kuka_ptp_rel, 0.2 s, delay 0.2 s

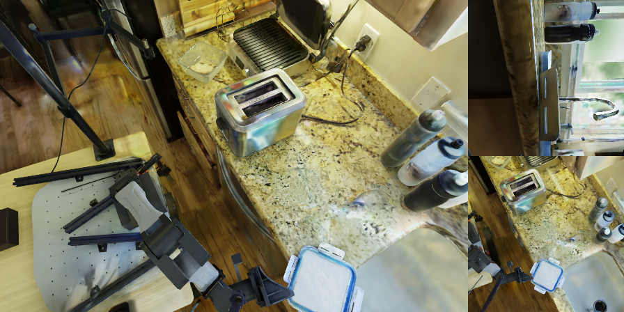R joints -73 152 71 80 -62 -90, 283 -481 8, 98 -19 -1, 0 -3 100, 50. Camera 156 -398 826, 22 40 -89, 88 -48 0

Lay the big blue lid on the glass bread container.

PTP_REL {A1 0.02, A2 -0.01, A3 -0.01, A4 -0.01, A5 0.05, A6 0.00}
GRIP(50.4)
